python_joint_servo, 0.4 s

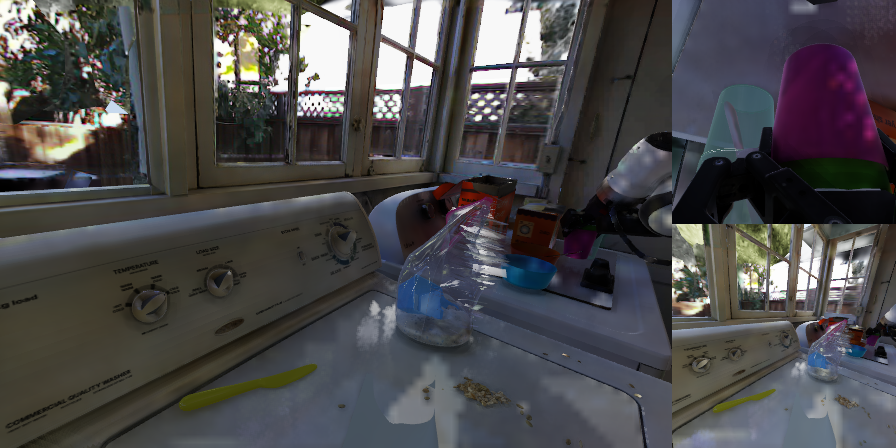R joints -15 36 -21 -105 -34 180 49, 665 -414 91, 45 -48 -76, 70 71 -4, 73. Camera 347 679 313, 78 -57 -26, -57 -82 7
arm.servo_j([-0.270, 0.633, -0.366, -1.841, -0.596, 3.150, 0.858])
arm.gripper.move(0.073)

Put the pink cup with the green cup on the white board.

arm.servo_j([-0.233, 0.746, -0.421, -1.774, -0.570, 3.224, 0.898])
arm.gripper.move(0.033)
